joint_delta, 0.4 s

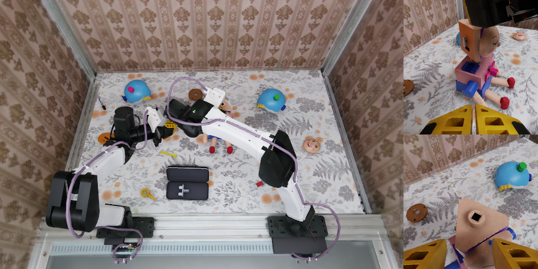R joints 55 122 116 -73 59 82, 367 -24 224, 75 -41 -51, -50 -86 -5, 38. L joints -8 77 36 16 53 23, 323 126 187, 42 -87 -27, -90 -43 -1, 0. Camera -154 6 958, 49 2 -87, 0 -100 -3

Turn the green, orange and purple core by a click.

R501500499476515500499
